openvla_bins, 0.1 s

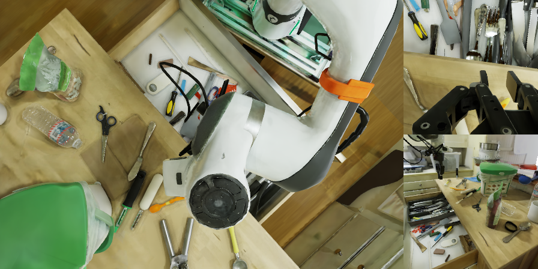R 20 63 636, 0 -4 100, 74 67 3, 31. Camera 771, 0 -3 -100

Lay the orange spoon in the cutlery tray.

123 137 134 126 129 137 89
